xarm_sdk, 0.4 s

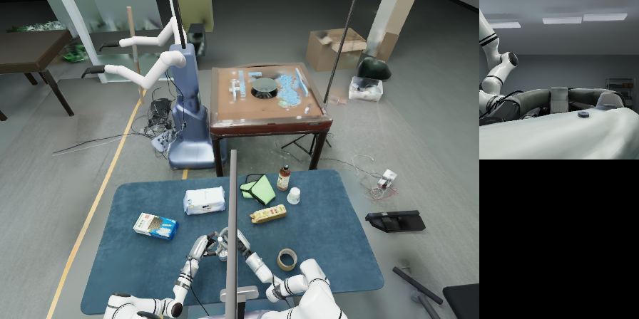R 353 52 212, -9 86 51, 100 9 3, 18, tips -2 102 117, -12 123 141, -19 82 91, -37 86 78, -52 84 64. L 353 49 163, 10 -96 -26, 99 11 -1, 19, tips -30 95 113, -26 114 152, -7 82 92, 3 93 75, 22 92 73. Camera -80 -18 1246, 66 -4 -75, -9 -100 -2
right.set_servo_cartesian([352.6, 51.9, 211.7, 3.0, -59.4, -87.7])
right.set_gripper_position(148)
right.move_thumb(-2.0, 102.2, 117.2)
right.move_index(-12.0, 123.3, 141.0)
right.move_middle(-18.8, 81.9, 90.7)
right.move_ring(-37.4, 85.9, 78.0)
right.move_little(-51.5, 83.6, 63.8)
left.set_servo_cartesian([353.3, 48.7, 162.6, -178.5, 74.9, 97.6])
left.set_gripper_position(169)
left.move_thumb(-29.6, 95.1, 113.0)
left.move_index(-25.9, 113.6, 152.0)
left.move_middle(-7.3, 82.4, 92.1)
left.move_ring(2.7, 92.9, 75.0)
left.move_little(21.6, 92.5, 72.7)

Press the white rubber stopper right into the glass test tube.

right.set_servo_cartesian([352.4, 52.3, 206.0, 2.7, -60.3, -87.4])
right.set_gripper_position(282)
right.move_thumb(-2.8, 99.7, 121.4)
right.move_index(-12.0, 126.5, 142.2)
left.set_servo_cartesian([354.1, 49.3, 164.4, -179.7, 75.2, 96.5])
left.set_gripper_position(0)
left.move_thumb(-29.7, 94.9, 113.6)
left.move_index(-25.7, 113.0, 151.7)
